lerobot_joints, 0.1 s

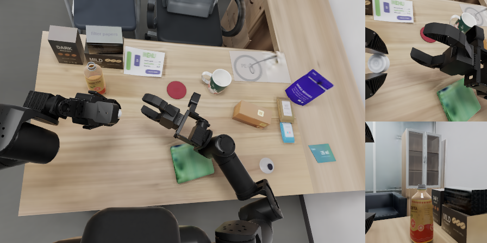R joints -15 -41 24 -111 -137 29 -9, 475 -35 208, 50 86 0, 0 0 -100, 94. L joints -64 45 -50 -136 2 64 -74, 417 42 240, 22 -54 -82, -92 16 -36, 30. Camera 151 -3 946, 31 -22 -92, -8 -97 21
{"right_j1.pos": -14.6, "right_j2.pos": -41.5, "right_j3.pos": 23.6, "right_j4.pos": -111.1, "right_j5.pos": -137.4, "right_j6.pos": 28.6, "right_j7.pos": -9.3, "right_grip.pos": 100, "left_j1.pos": -63.6, "left_j2.pos": 45.5, "left_j3.pos": -49.7, "left_j4.pos": -136.5, "left_j5.pos": 1.7, "left_j6.pos": 64.4, "left_j7.pos": -74.1, "left_grip.pos": 32}

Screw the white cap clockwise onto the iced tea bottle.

{"right_j1.pos": -14.6, "right_j2.pos": -41.5, "right_j3.pos": 23.6, "right_j4.pos": -111.1, "right_j5.pos": -137.4, "right_j6.pos": 28.6, "right_j7.pos": -9.3, "right_grip.pos": 100, "left_j1.pos": -75.5, "left_j2.pos": 44.5, "left_j3.pos": -61.0, "left_j4.pos": -137.4, "left_j5.pos": -3.4, "left_j6.pos": 67.9, "left_j7.pos": -80.0, "left_grip.pos": 0}
